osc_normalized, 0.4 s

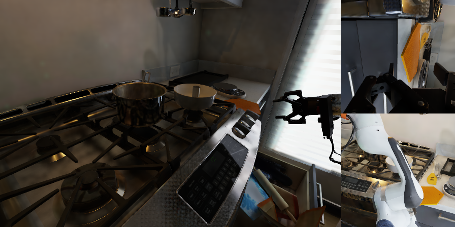R 473 -354 34, 85 34 -41, 37 15 91, 73. Camera 158 402 324, 75 -49 -45, -52 -85 4

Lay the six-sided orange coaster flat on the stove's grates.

[0.003, -0.002, 0.001, 0.004, 0.002, 0.005, -0.66]
